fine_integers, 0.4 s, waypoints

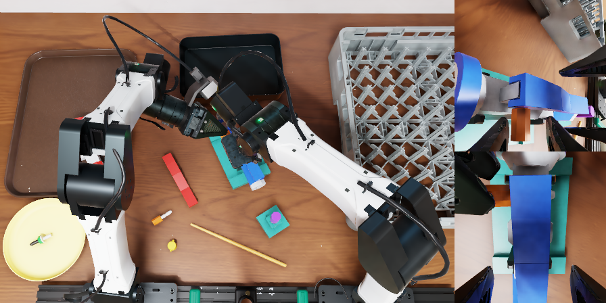R 315 5 114, 22 9 -97, 42 -91 1, 53. L 361 61 113, -16 -86 -48, -61 -30 74, 25. Camera 29 38 898, 34 1 -94, 1 -100 0
31512,538,11390,-30016,-6680,-3692,5252,36138,6138,11274,19336,-7715,2383,2521

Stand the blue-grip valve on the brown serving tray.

31124,-4167,17677,-30290,-4990,-4332,5328,35587,8019,15324,21059,-6797,3356,6552
